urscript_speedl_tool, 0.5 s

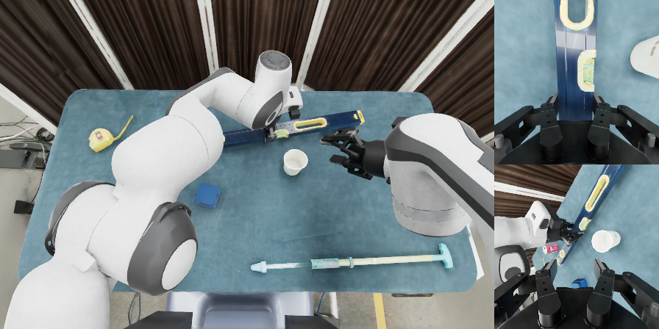R 207 591 258, -54 71 46, 53 71 -47, 54. L 69 802 418, 1 100 -3, 19 -3 -98, 45. Camera 853, 1 94 35, 100 -1 0

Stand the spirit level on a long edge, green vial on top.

speedl(in_tool([0.001, -0.069, 0.128, 0.00, 0.00, 0.00]), a=5) # right
rq_move(92) # right
speedl(in_tool([-0.092, 0.056, -0.095, -0.66, 0.22, -0.57]), a=5) # left
rq_move(239) # left
